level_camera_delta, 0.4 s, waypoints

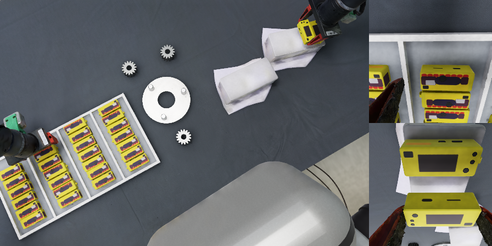R 321 810 392, -26 96 -8, 27 0 -96, 60. L -385 872 80, 0 100 0, 88 0 48, 86. Camera 919, 0 98 18, 100 0 0

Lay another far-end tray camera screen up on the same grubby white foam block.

R501518500500500499487 L501518501500500500501
